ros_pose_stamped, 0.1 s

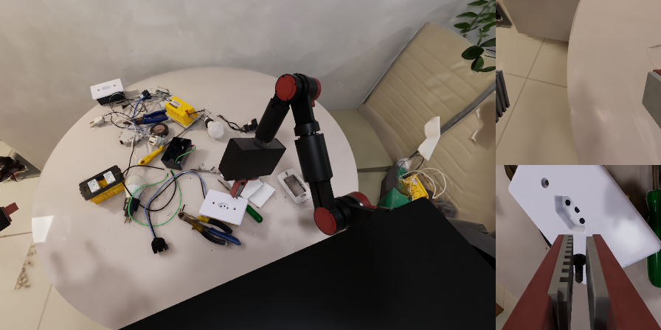R 391 -110 112, -14 45 -88, 10 -88 -47, 6. L 541 448 131, 76 -1 -65, -1 -100 1, 70. Base. Head -22 55. Camera 104 -25 658, 53 -22 -82, -38 -93 0
right_pose: {position: {x: 0.3911, y: -0.1096, z: 0.1122}, orientation: {x: -0.967, y: -0.066, z: 0.054, w: 0.239}}
right_gripper: {position: 0.0061}
left_pose: {position: {x: 0.5409, y: 0.4476, z: 0.1312}, orientation: {x: 0.909, y: -0.003, z: 0.416, w: 0.007}}
left_gripper: {position: 0.0700}
base: {forward: 0.0000, left: 0.0000, turn_left: 0.000}
head: {pan: -0.384, tilt: 0.958}

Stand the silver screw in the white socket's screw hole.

right_pose: {position: {x: 0.3839, y: -0.1008, z: 0.1060}, orientation: {x: -0.944, y: -0.150, z: 0.041, w: 0.290}}
right_gripper: {position: 0.0040}
left_pose: {position: {x: 0.5409, y: 0.4475, z: 0.1310}, orientation: {x: 0.909, y: -0.002, z: 0.416, w: 0.008}}
base: {forward: -0.0003, left: -0.0001, turn_left: -0.001}
head: {pan: -0.383, tilt: 0.956}
